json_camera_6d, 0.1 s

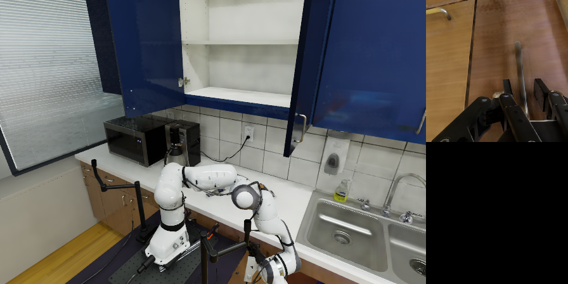R 209 601 1319, -32 -24 92, 11 -97 -22, 32. Camera 1138, 0 -92 -39
{"arm": {"position": [0.209, 0.601, 1.319], "rotation": [-0.940, -0.034, -0.341, 0.113, -0.970, -0.216], "gripper": 0.032}}

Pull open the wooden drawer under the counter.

{"arm": {"position": [0.209, 0.601, 1.319], "rotation": [-0.940, -0.034, -0.341, 0.114, -0.969, -0.218], "gripper": 0.000}}
